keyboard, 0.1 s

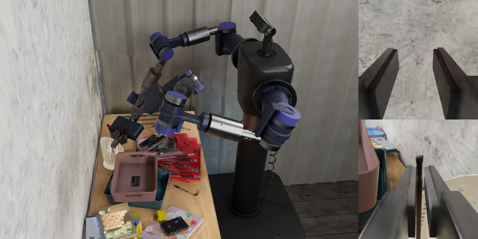R -330 1184 1500, -43 21 -88, -90 -13 41, 6. L -209 944 1418, -78 61 -10, 13 0 -99, 28. Camera 1333, 0 56 83, 100 0 0

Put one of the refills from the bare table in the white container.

R> w1 z15 L> x1
